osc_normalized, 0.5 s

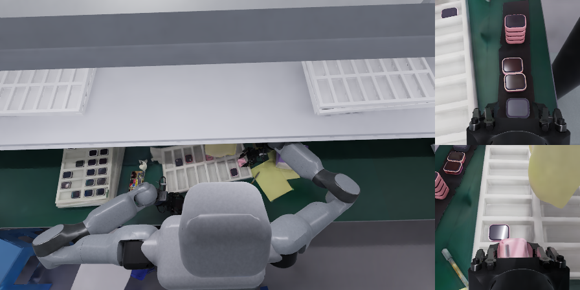R 427 -154 81, -11 50 -86, 98 22 1, 50. L 202 169 79, -1 -47 -88, -100 2 0, 61. Camera 6 -33 1343, 39 1 -92, -2 -100 -2

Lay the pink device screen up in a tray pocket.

[-0.107, 0.079, 0.135, 0.207, 0.028, -0.025, 0.15, 0.066, -0.060, 0.132, -0.225, -0.002, 0.001, -0.48]
